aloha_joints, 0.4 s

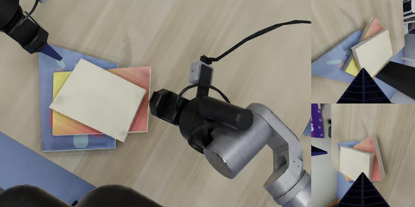R joints -55 -38 59 -107 -65 53 -28, 319 88 154, 12 65 -75, 16 -76 -63, 0. L joints -15 57 1 -79 95 92 110, 310 314 138, 2 -64 -76, -27 -74 62, 0. Camera 159 -9 1161, 16 9 -98, 49 -87 0
[-0.256, 0.986, 0.020, -1.371, 1.655, 1.613, 1.925, 0.00, -0.956, -0.665, 1.030, -1.867, -1.143, 0.923, -0.487, 0.00]

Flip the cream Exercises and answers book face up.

[-0.264, 0.965, -0.002, -1.339, 1.637, 1.594, 1.951, 0.00, -0.938, -0.643, 1.052, -1.824, -1.129, 0.896, -0.514, 0.00]
